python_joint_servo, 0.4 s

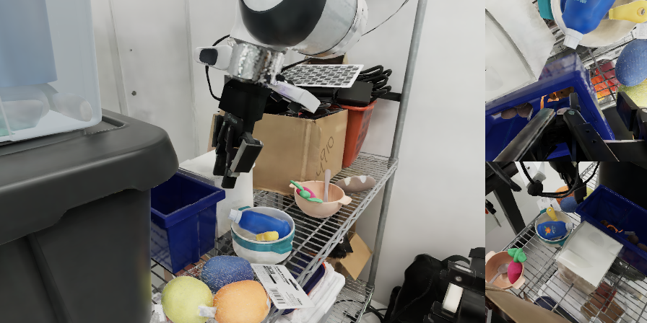R joints -24 37 26 -106 -9 150 -64, 692 34 175, 18 19 -97, -91 40 -10, 44. Camera 350 344 380, 65 -67 -36, -73 -69 -1
arm.servo_j([-0.423, 0.644, 0.461, -1.844, -0.149, 2.619, -1.119])
arm.gripper.move(0.044)

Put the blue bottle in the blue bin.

arm.servo_j([-0.231, 0.513, 0.235, -1.960, -0.260, 2.682, -0.703])
arm.gripper.move(0.042)
